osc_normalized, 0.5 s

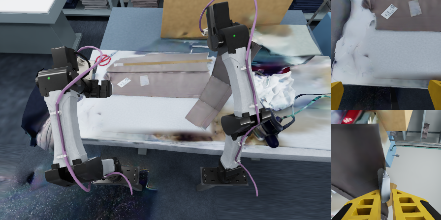R 438 -255 416, 64 -64 -43, 32 -29 90, 8. L 272 294 309, 48 1 -88, -1 -100 -1, 93. Camera -118 7 880, 47 2 -88, 1 -100 -2

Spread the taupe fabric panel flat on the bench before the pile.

[0.000, 0.000, -0.004, 0.004, -0.003, -0.001, 1.00, 0.000, 0.000, 0.000, 0.000, 0.000, 0.000, -1.00]
